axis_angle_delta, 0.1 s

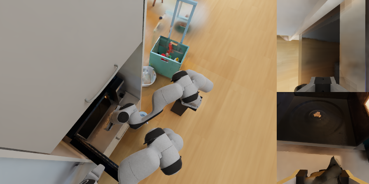R 432 322 625, 49 4 -87, 11 -99 1, 40. L 246 653 726, 0 -56 -83, -1 -83 56, 0. Camera 74 488 1789, 23 -36 -90, -85 -53 0

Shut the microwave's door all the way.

right position: -7.5 -6.0 0.3; rotation: -0.07 0.99 -0.13 12.1; gripper: 0.0
left position: 0.0 0.0 0.0
